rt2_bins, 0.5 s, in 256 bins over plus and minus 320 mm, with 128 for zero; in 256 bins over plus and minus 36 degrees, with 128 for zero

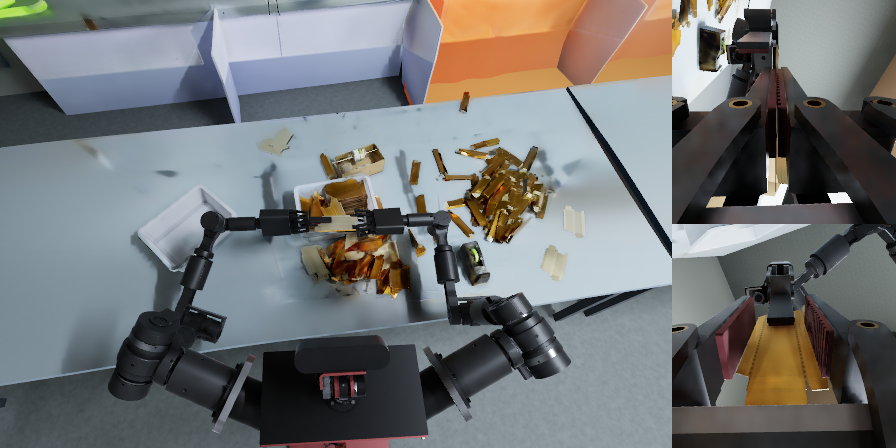R 470 -20 231, -1 100 2, -96 -2 27, 38. L 474 15 247, 0 -100 -1, 26 -1 96, 1. Camera -120 15 1313, 48 -2 -88, -5 -100 0

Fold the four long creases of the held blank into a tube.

0 129 128 134 128 128 128 139 128 128 128 128 129 128 255
